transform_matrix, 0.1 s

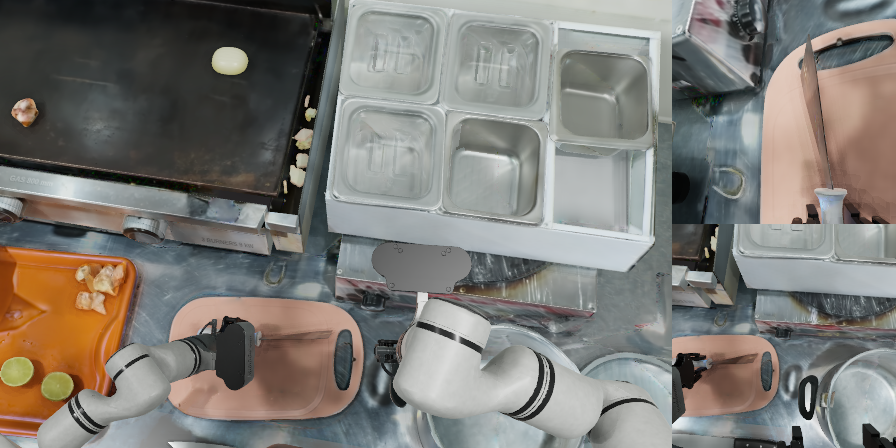R 256 -73 418, 25 3 -97, 12 -99 0, 54. L 341 196 38, 45 -27 -85, -89 -10 -44, 26. Camera 2 -21 1329, 41 7 -91, 17 -99 0
right matrix: 0.961 0.120 0.248 0.256 0.116 -0.993 0.028 -0.073 0.250 0.002 -0.968 0.418; gripper: 0.054
left matrix: -0.037 -0.892 0.451 0.341 -0.957 -0.098 -0.272 0.196 0.287 -0.442 -0.850 0.038; gripper: 0.026

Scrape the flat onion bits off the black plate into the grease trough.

right matrix: 0.961 0.119 0.248 0.256 0.115 -0.993 0.030 -0.073 0.250 0.000 -0.968 0.418
left matrix: -0.035 -0.895 0.445 0.339 -0.957 -0.098 -0.274 0.194 0.288 -0.435 -0.853 0.032; gripper: 0.000
